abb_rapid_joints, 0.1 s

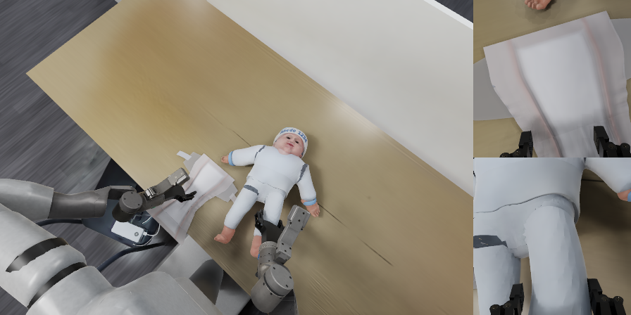R joints 10 25 -48 -127 92 42 -77, 337 -6 173, 51 30 -81, 23 -95 -20, 59. L joints 57 69 8 -125 -57 5 25, 240 283 45, 62 -15 -77, -23 -97 1, 58. Camera 246 53 937, 21 18 -96, 67 -74 0
T_ROB_R: MoveAbsJ [10.1,24.8,-48.0,-126.7,91.6,42.0,-77.5], vmax, fine, tool0;
T_ROB_R: g_MoveTo 59.2;
T_ROB_L: MoveAbsJ [57.3,69.3,7.8,-124.8,-56.6,4.9,25.4], vmax, fine, tool0;
T_ROB_L: g_MoveTo 57.9;

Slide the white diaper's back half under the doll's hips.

T_ROB_R: g_MoveTo 19.1;
T_ROB_L: MoveAbsJ [63.2,76.1,1.3,-121.9,-57.6,1.9,18.7], vmax, fine, tool0;
T_ROB_L: g_MoveTo 53.7;
